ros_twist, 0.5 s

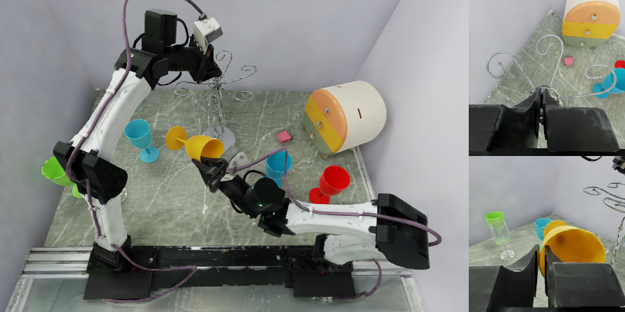R 199 64 297, 63 74 23, 76 -65 2, 6. L 453 18 368, 46 -82 -34, -88 -47 -5, 4. Camera -124 -4 854, 52 -4 -86, -1 -100 4

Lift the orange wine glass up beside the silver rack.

right_twist: {linear: {x: -0.025, y: 0.006, z: 0.007}, angular: {x: 0.06, y: -0.07, z: 0.00}}
right_gripper: {position: 0.000}
left_twist: {linear: {x: 0.002, y: 0.003, z: -0.011}, angular: {x: 0.00, y: 0.00, z: 0.01}}
left_gripper: {position: 0.000}
